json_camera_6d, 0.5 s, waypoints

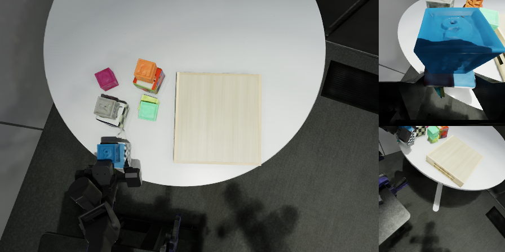R -237 110 858, -2 -64 77, 100 -4 0, 67. Camera 942, 0 -11 -99
{"arm": {"position": [-0.237, 0.110, 0.858], "rotation": [-0.028, -0.770, -0.637, 0.999, -0.037, 0.000], "gripper": 0.067}}

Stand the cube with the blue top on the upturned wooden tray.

{"arm": {"position": [-0.085, 0.031, 0.748], "rotation": [0.222, -0.728, -0.649, 0.945, 0.324, -0.040], "gripper": 0.050}}
